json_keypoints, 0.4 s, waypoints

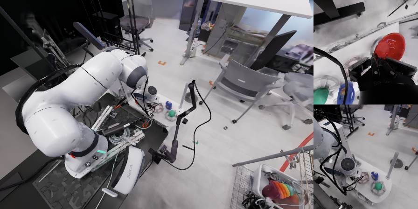R 540 99 74, 10 32 -94, 28 90 34, 7. Camera 73 -372 1035, 45 33 -83, 60 -80 1
{"arm": {"points": [527.8, 60.0, 186.7, 536.3, 86.6, 69.2, 543.9, 111.0, 78.4]}}

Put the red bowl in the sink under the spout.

{"arm": {"points": [546.7, 82.9, 166.0, 556.2, 109.8, 49.1, 562.2, 127.8, 55.4]}}
